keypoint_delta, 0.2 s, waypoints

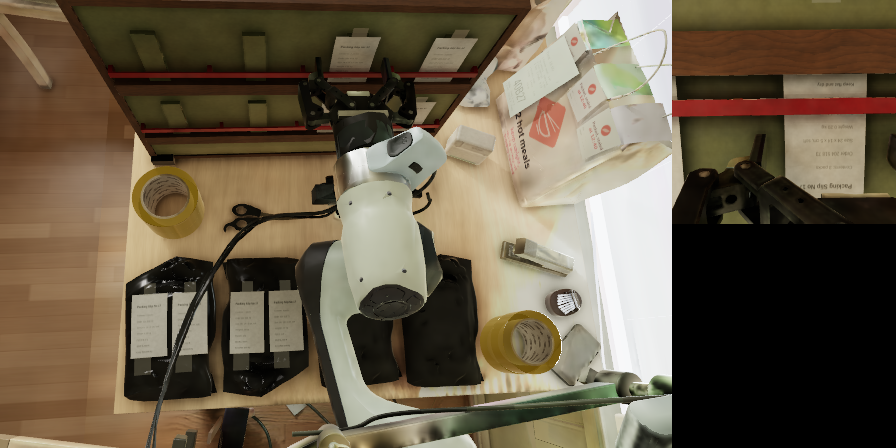R 95 561 381, -9 21 97, -100 -1 -9, 87. Camera 899, 13 96 26, 99 -13 0

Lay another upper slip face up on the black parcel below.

R501497499505501499496502499
